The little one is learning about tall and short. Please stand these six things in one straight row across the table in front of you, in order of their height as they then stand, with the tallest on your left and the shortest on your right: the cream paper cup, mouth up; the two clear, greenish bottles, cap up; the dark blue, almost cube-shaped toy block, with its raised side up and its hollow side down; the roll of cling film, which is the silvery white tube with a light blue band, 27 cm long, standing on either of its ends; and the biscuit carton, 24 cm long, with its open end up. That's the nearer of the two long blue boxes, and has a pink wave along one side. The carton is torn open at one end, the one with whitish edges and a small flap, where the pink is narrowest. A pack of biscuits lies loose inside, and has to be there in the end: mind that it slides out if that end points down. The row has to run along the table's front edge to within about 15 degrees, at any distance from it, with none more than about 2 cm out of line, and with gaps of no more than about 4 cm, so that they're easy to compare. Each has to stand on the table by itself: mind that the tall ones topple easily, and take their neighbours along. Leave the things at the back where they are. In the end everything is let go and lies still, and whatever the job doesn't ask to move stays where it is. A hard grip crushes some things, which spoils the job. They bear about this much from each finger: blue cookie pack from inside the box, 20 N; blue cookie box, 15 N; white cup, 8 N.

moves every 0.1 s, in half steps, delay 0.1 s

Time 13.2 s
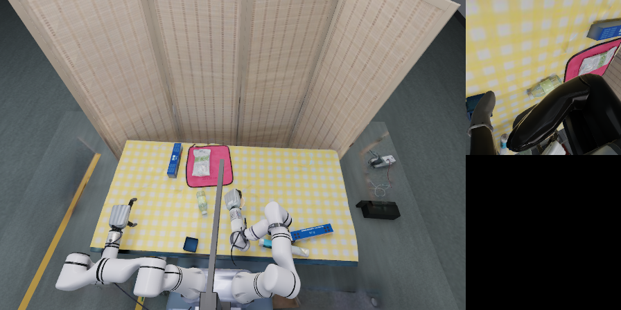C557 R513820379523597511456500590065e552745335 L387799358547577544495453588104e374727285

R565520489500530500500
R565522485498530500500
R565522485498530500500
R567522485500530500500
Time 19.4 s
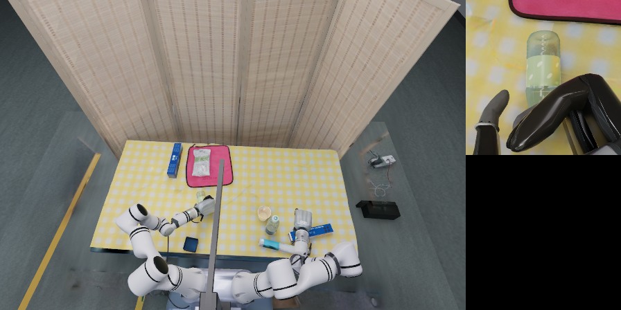C557 R587820352479596518520487597068e607735289 L466836384476586546596514524077e408742334

R483508431
R483508433500500502500
R489504461
R491504465
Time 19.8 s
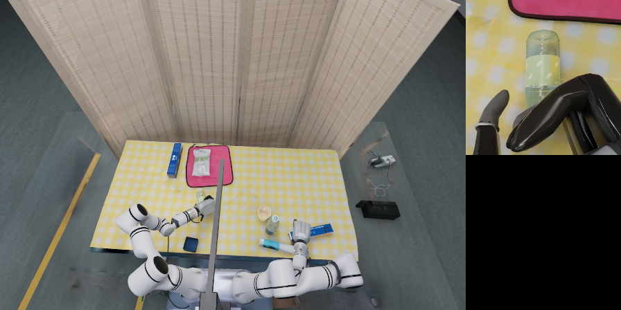C557 R584821339478596518520487597068e608740281 L466836384476586546596514524077e408742334

R491502463
R491506461
R494502476
R494502480
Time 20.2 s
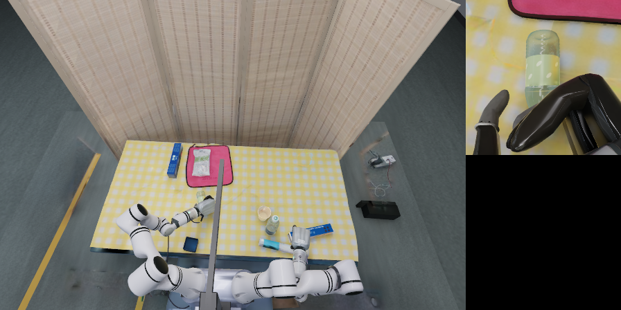C557 R582822332478596518520487597068e607743277 L466836384476586546596514524077e408742334

R494500480
R496502480502500502500
R497502484
R499502484
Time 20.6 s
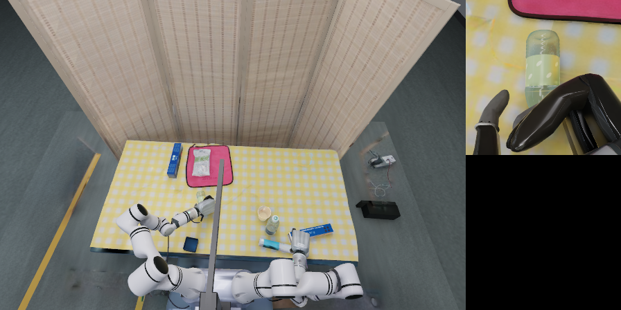C557 R581822329477595519520486597068e607744274 L466836384476586546596514524077e408742334

R499500492
R499500492
R497500488
R499502490
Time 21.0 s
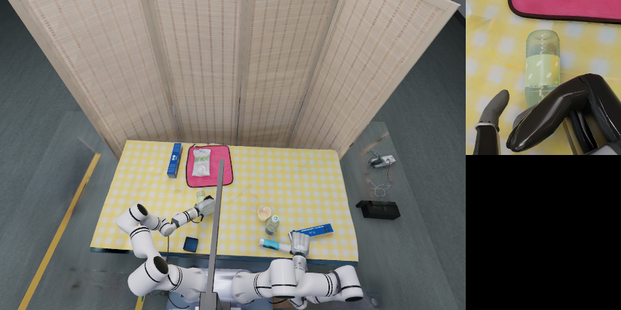C557 R581822326477595519520486597068e607745272 L466836384476586546596514524077e408742334

R502502496
hold
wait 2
L498506502
L496512506
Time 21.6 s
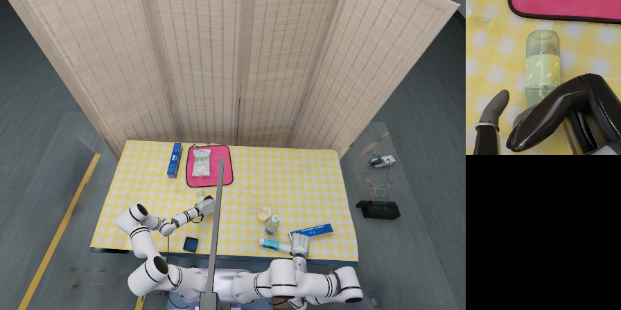C557 R581822325477595519520486597068e607745271 L466836384476586545596514524077e408742334

L493526515
L489538519500502500500
L489540519500504500491
L493536517502504500491
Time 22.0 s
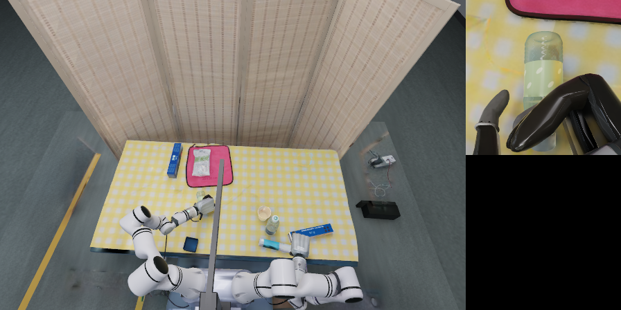C557 R581822325477595519520486597068e607745271 L464842388476586545596514524074e410746333

L497524510502502502493
L498516504
L498508502500502500464
L500502500500502500466
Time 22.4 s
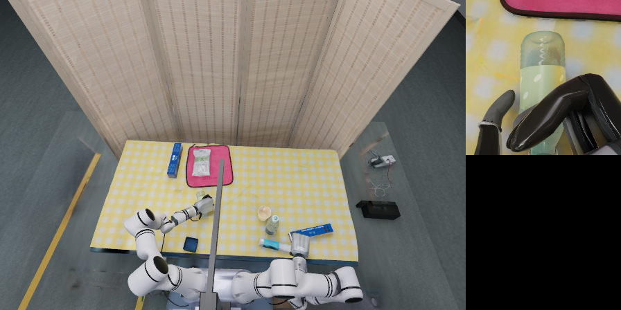C557 R581822325477595519520486597068e607745271 L463847390476586545596514524056e413751333

L502500500500500500483
L502498500500500500483
L502498500500500500483
L502492502
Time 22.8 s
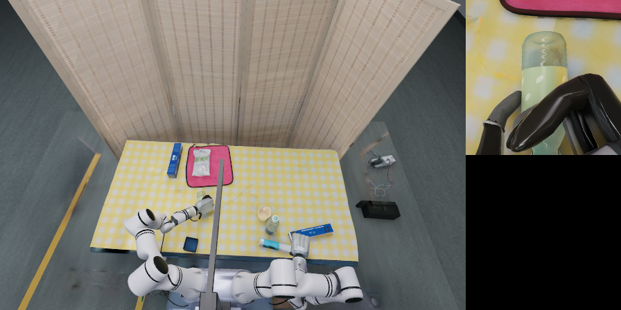C557 R581822325477595519520486597068e607745271 L463847390476586545596515523049e413751333

L500488502
L507478508498496498490
L515470509492494497490
L527462516485490493490
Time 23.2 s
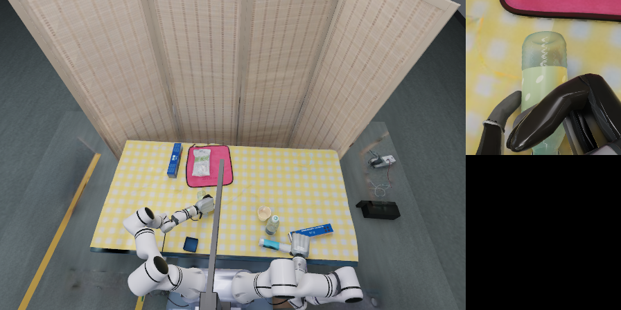C557 R581822325477595519520486597068e607745271 L464845390476587543596514524049e413748334

L534460519483488493490
L544458525479486492490
L550460524473482488490
L554458526475482488490
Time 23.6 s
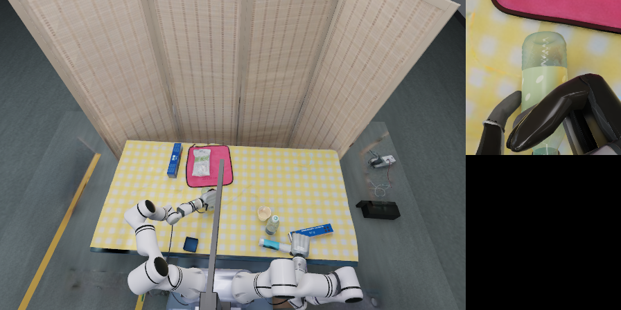C557 R581822325477595519520486597068e607745271 L472837393479594526594512531049e416739338

L554462524475484488490
L554466520475484486490
L552466520477486488490
L551472510475486486490
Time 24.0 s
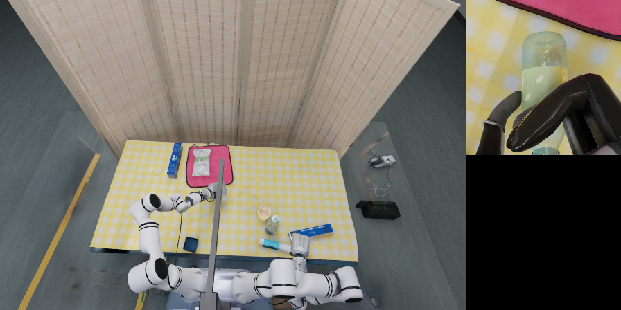C557 R581822325477595519520486597068e607745271 L483830397487599504590510542049e422732342

L549476506477486486490
L548484498477486486490
L551488490477486484490
L549490486477486484490
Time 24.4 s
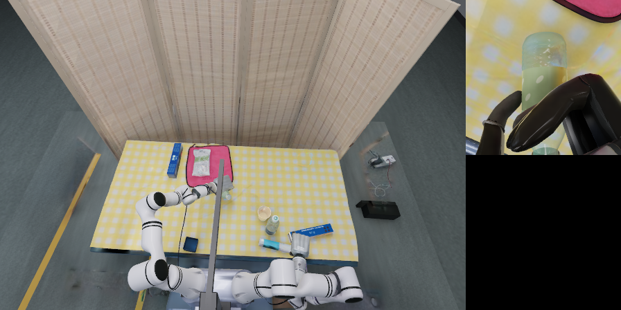C557 R581822325477595519520486597068e607745271 L494826397501599484586508551049e427730343

L549490488477484482490
L549490488477486482490
L551492486476486480490
L547496484481488481490
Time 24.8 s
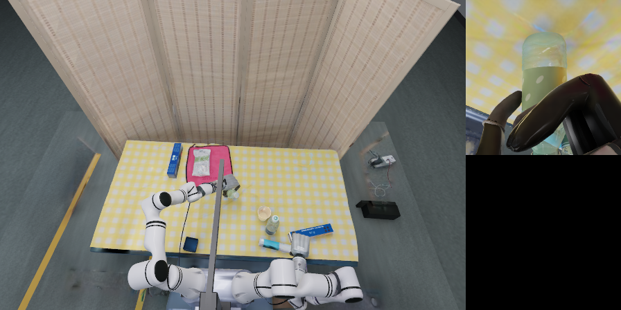C557 R581822325477595519520486597068e607745271 L504824395519592466579506561049e432731343

L547498480480486479490
L546502472478486476490
L546504466476484474490
L541514459478484476490
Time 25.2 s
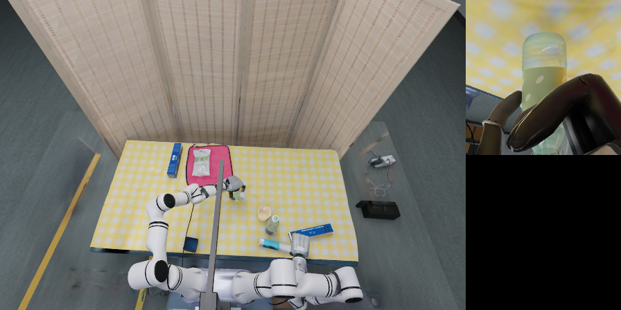C557 R581822325477595519520486597068e607745271 L514824390537581455573504568049e435735343

L542516453478482474490
L542518447478482472490
L540514453480484471490
L526510472486490481490
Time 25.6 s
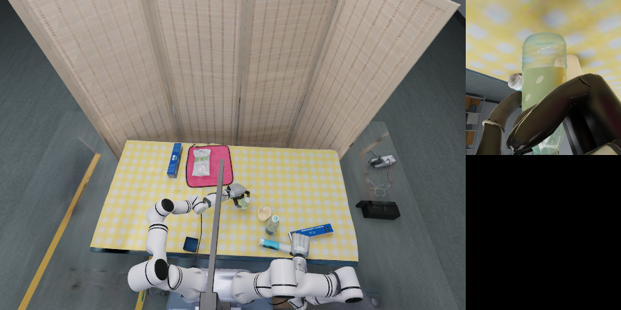C557 R581822325477595519520486597068e607745271 L522827380556566450566502575049e433745341

L519512481491492487490
L517514483493492487490
L516518477491494489490
L511512485495496492490
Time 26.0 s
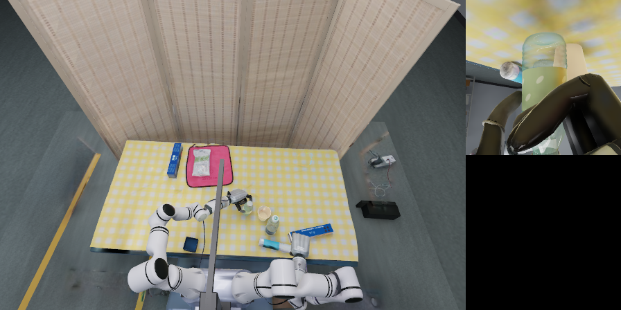C557 R581822325477595519520486597068e607745271 L527830375565556449561501579049e433752338

L507510491498496494490
L508512493498498494490
L507512491498498494490
L505512490498498498490
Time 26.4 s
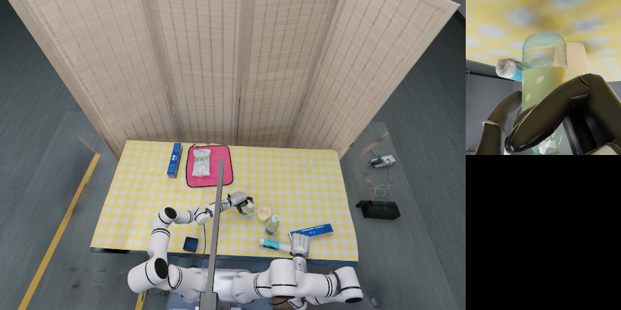C557 R581822325477595519520486597068e607745271 L528832374569551449559500581049e435756336

L504508494
L502508500
L502512500
L502510496
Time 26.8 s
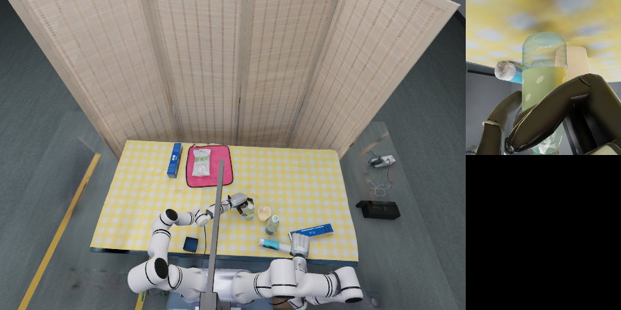C557 R581822325477595519520486597068e607745271 L529835373570550449558501581049e435758335

L502504496
hold
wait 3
L498504494
L495510490
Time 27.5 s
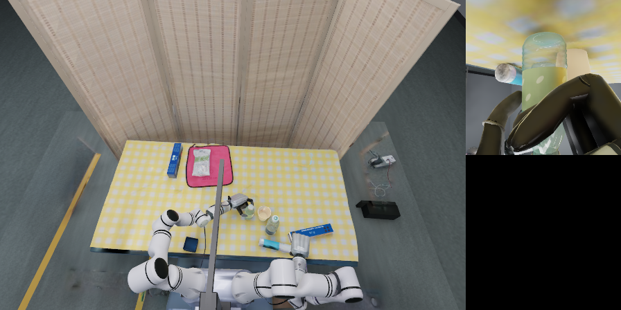C557 R581822325477595519520486597068e607745271 L529835372570550449558501581049e436758334

L495508492500500498530
L498504498500500498530
L498500502500500500517
L498502500500500500505
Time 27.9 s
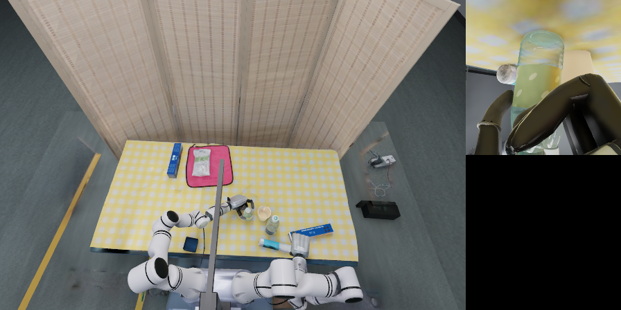C557 R581822325477595519520486597068e607745271 L528836371570550449559500581067e436759334

hold
hold
hold
L494496502
L490492507
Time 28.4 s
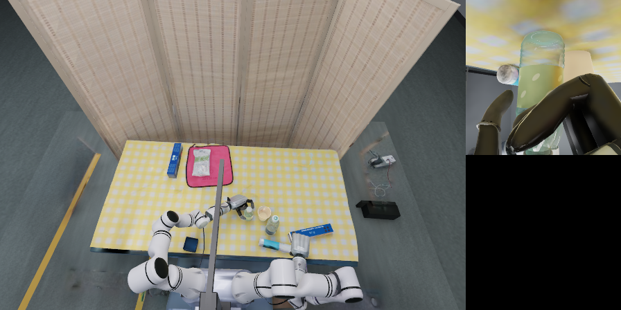C557 R581822325477595519520486597068e607745271 L528836371570549449559500581068e436759334

L477484518
L470480522
L459478519504504506500
L455476514509506509500
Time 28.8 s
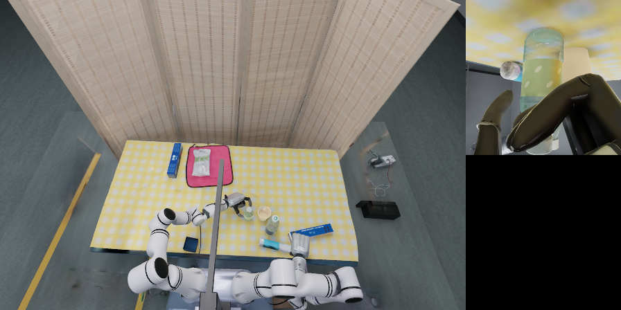C557 R581822325477595519520486597068e607745271 L524833374570550449559500581068e432756336

L452482502513510515505
L451490492514512519505
L452496478516516521505
L452498472520518523500
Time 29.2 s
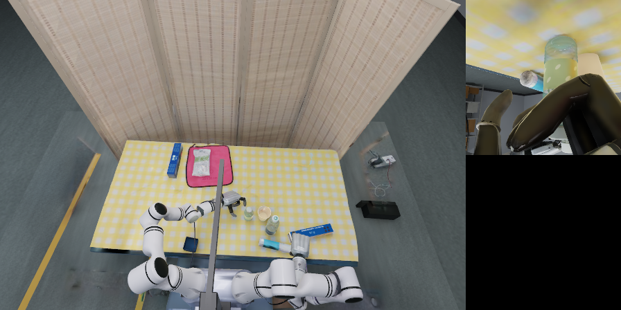C557 R581822325477595519520486597068e607745271 L515830372558563448567500574070e425748338

L451500468522518522505
L452500470520516521505
L454500469522516520506
L454498471523516518505
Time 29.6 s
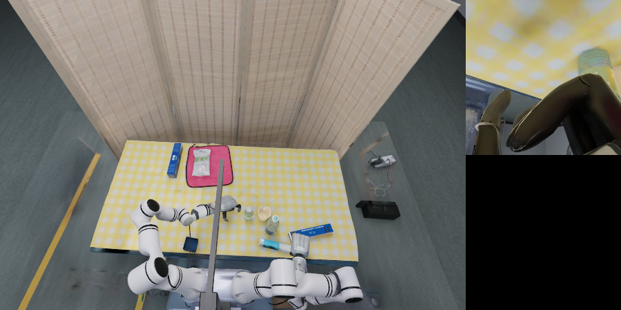C557 R581822325477595519520486597068e607745271 L505831364538580454578500563073e419741339

L456498469523516516505
L456500469525518518500
L455500467525518516505
L456498469527516516500
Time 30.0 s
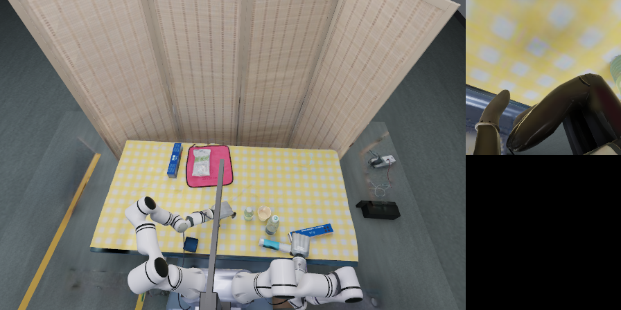C557 R581822325477595519520486597068e607745271 L496831357520592466586500551076e416735339

L454500469527516514505
L455500467527516512500
L453502467529518512505
L455500463529518510500
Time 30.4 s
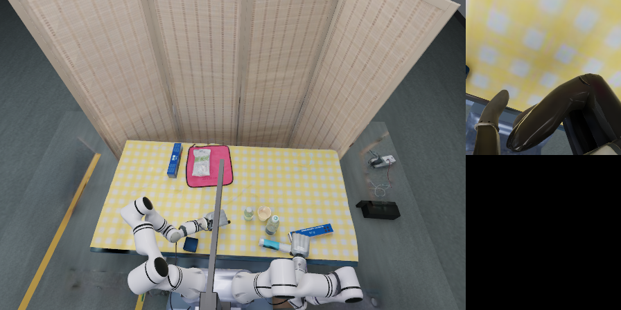C557 R581822325477595519520486597068e607745271 L486832350506599485592500538078e413735338

L455500465529518510505
L457502463529518508500e481522485
L457502461531520508500
L459502459531520506500
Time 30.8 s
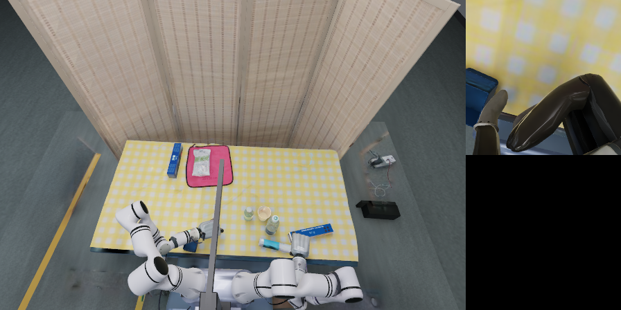C557 R581822325477595519520486597068e607745271 L477832343497600509597501524080e408738335

L459502461528518504500
L457502461530518504500
L457502461530520502500
L457502459530520502500
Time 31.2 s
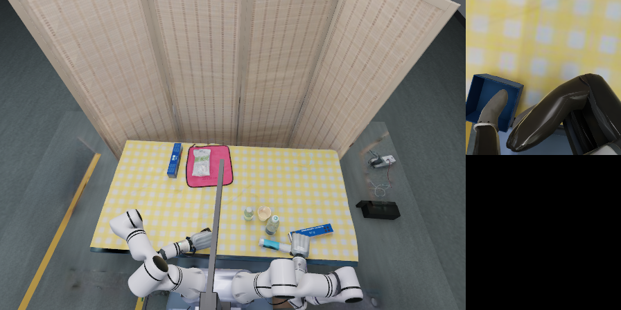C557 R581822325477595519520486597068e607745271 L468832335496595532600501510080e402745329

L457502461532520500500
L459502459530518498500
L476500474516510499500
L482500477514510497500
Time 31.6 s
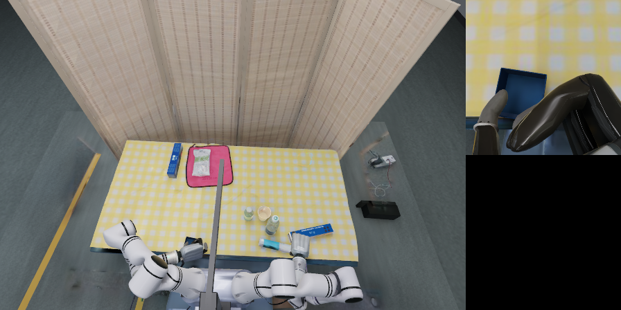C557 R581822325477595519520486597068e607745271 L459833328501585552600501496080e396752320

L477500482520512496500
L476502476516512499500
L487498485510506499500
L489500487510506497500
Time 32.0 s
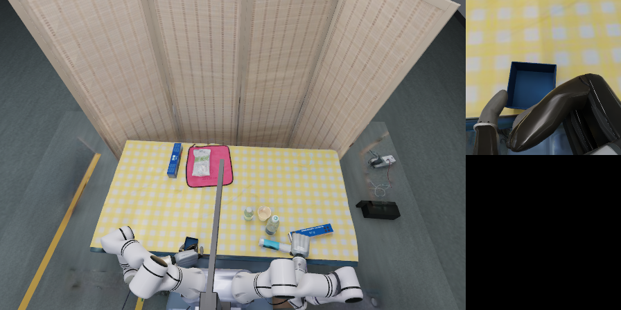C557 R581822325477595519520486597068e607745271 L455833324506579561599501489080e394755316

L489500487510506497500
L489500487508506497500
L489500489508506497500
L491500491506504500500
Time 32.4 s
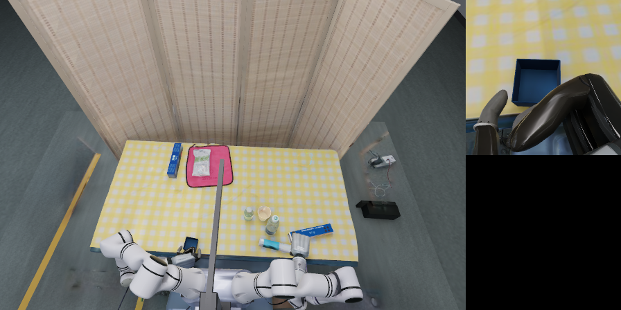C557 R581822325477595519520486597068e607745271 L452833322510574567599500485080e393757312

L493500490506504498500
L491500491506504498500
L495500492
hold
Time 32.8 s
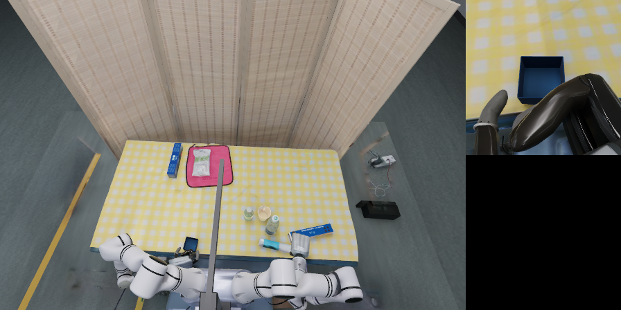C557 R581822325477595519520486597068e607745271 L450833321512571569598500482081e393759310

hold
hold
L500504506
L501512512
L504522524
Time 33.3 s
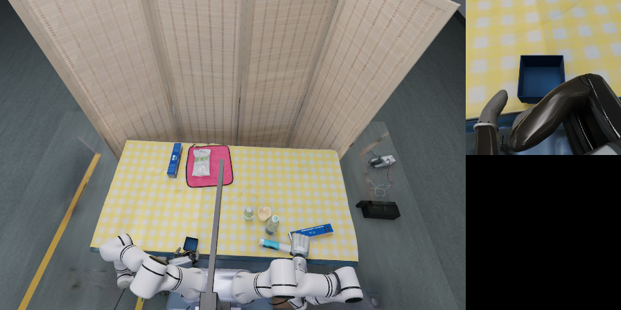C557 R581822325477595519520486597068e607745271 L450834321513571569598500482081e393760310

L509530533
L509530535502500500496
L509528533
L506520524502500500495
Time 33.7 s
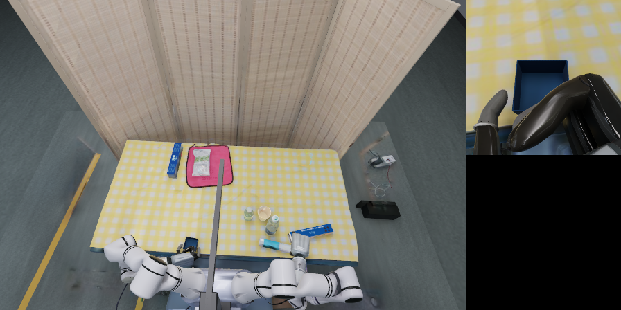C557 R581822325477595519520486597068e607745271 L451840327513571569598500482081e396763310

L505512516
L503506508500498500460
L500502504500498500461
L500500502500500500478
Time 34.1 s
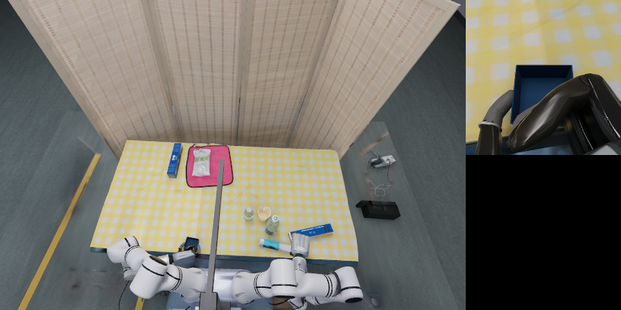C557 R581822325477595519520486597068e607745271 L452842329513571570598500482063e398765309

L500500502500500500478
L500500502500500500478
L500494502
L500490502
L500484504494496500490
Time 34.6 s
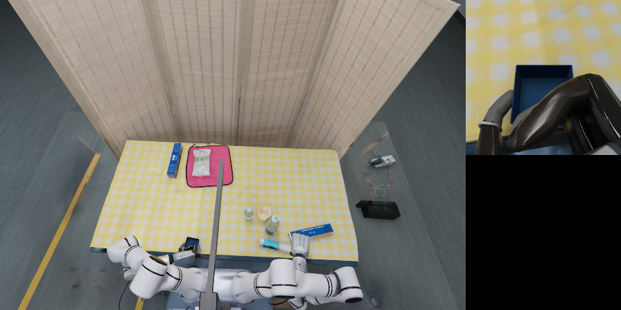C557 R581822325477595519520486597068e607745271 L452842329513571569598500482063e398764310

L502478506490494503490
L505476512484492503490
L505478514476490504490
L509480515472488504490
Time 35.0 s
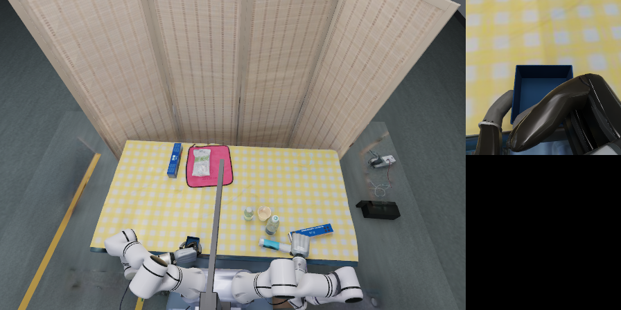C557 R581822325477595519520486597068e607745271 L454838330509578562599499487063e397758316

L511484517468486504490
L513488517466486505490
L511488517468486504490
L511490517468486502490
